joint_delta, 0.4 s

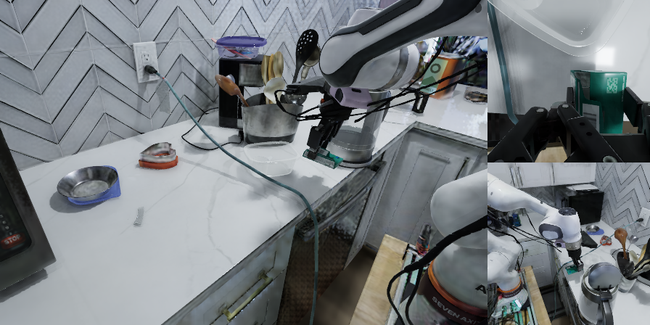R joints -41 -34 19 -157 22 131 146, 368 -135 93, 17 2 -98, -8 -100 -3, 51. Camera 146 523 454, 49 -70 -52, -80 -59 5

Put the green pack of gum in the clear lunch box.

R492494503514491471510499
